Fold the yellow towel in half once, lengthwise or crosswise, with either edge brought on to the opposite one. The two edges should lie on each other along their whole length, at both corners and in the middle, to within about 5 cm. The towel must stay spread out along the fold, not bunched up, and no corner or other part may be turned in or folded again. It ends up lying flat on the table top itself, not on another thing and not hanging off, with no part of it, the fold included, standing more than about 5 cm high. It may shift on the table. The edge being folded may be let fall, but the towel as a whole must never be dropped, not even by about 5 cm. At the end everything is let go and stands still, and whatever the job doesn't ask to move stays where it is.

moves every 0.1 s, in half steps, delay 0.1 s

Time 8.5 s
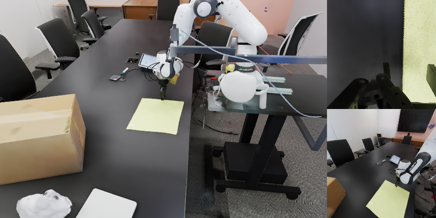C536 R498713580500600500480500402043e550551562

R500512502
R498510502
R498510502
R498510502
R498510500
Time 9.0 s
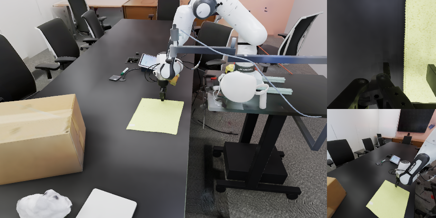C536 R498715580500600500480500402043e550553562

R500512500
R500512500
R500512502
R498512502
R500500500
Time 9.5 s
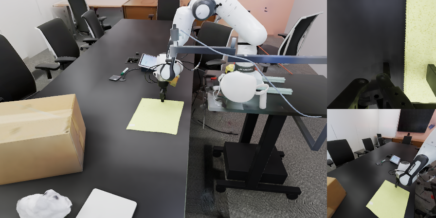C536 R498717579500600500480500402043e549554562

hold
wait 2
R500500500500500500460
R500500500500500500460
R502500500500500500460
R504502499500500498468
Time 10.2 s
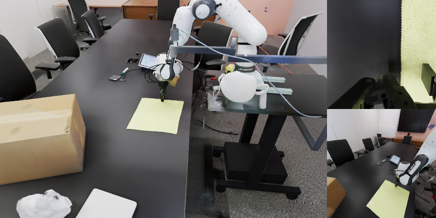C536 R497717580499600500480500402027e549554562

R508504500500500498476
R508504500500500498485
R509504498500500498492
R509504498500500498492
R509504498500500498492
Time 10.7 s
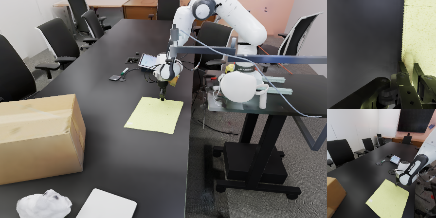C536 R497717580499600500480500402008e549554562

R509504498
R509504498
R509504498
R509504498
R507488495
R507472493
R505444485
R503416476
R500396467
R497382461
R502404470
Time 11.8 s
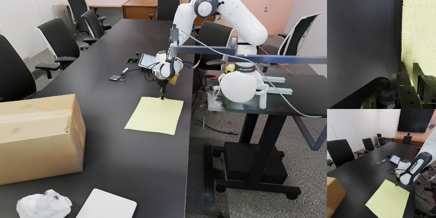C536 R496711577499600500481500402008e551550560

R508430481
R511454494
R511470504
R509476506
R504478503
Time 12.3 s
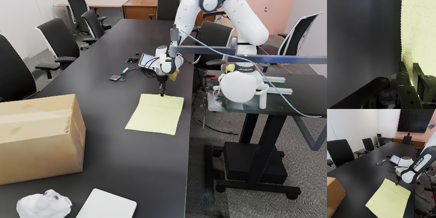C536 R496703574500600500481500402008e555543557

R500480498
R499486496
R499494496
hold
R500504502
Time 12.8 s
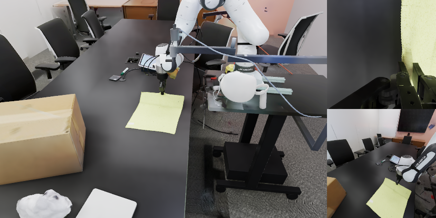C536 R497700573500600500480500402007e557540556

R500506502
R497506504
R498504502
R498504502
R498504502
R498504502
R498504502
R498504502
R498504502
R498504502
R496504501
R496502501
R494502501
R494502501
R496502501
R496500501
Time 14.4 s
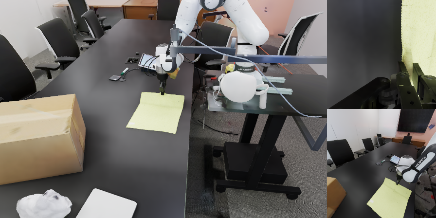C536 R497700574500600500480500402007e557541556

hold
R495476485
R492452468504500499492
R486420434506500499492
R484392401509502498492
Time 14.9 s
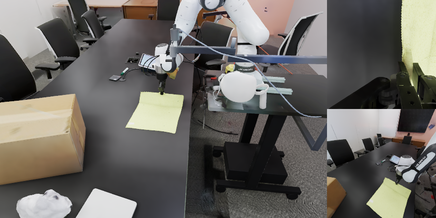C536 R495699573500600501481501402007e558540554

R484384371509504496492
R489384357509504496492
R497408369507506495492
R499432390507506495492
R497450408507506495492
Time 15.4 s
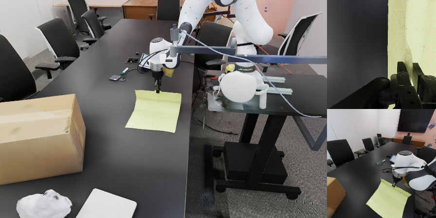C536 R489682550500600507481507402007e567532540

R500466437507506495492
R496476436507506495492
R496480428507506495492
R490484415507504495492
R492490427507504495492
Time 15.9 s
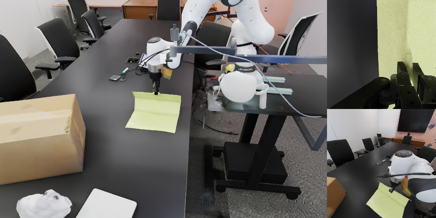C536 R487676536501599511480511403007e571531533

R490500425507504495492
R486510424509504496492
R484516415509504496492
R487514430509504496492
R486524426509504496492
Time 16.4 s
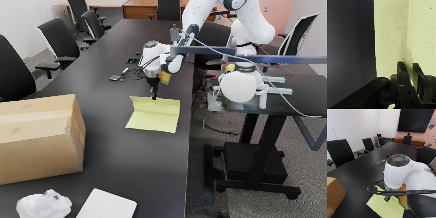C536 R484676521502599514480514403007e571534527

R484532426509504496492
R481538417509504496492
R485534430509504496492
R487544430509504496492
R487554432509504496492
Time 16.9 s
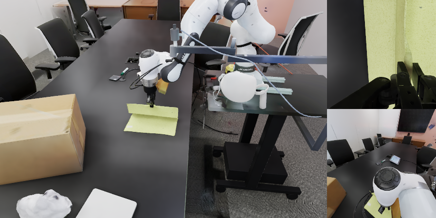C536 R481681508503598518480518404007e569543520

R485564428509504496492
R489554439509504498492
R488564445509504498492
R489572449509504496492
R491578451509504496492
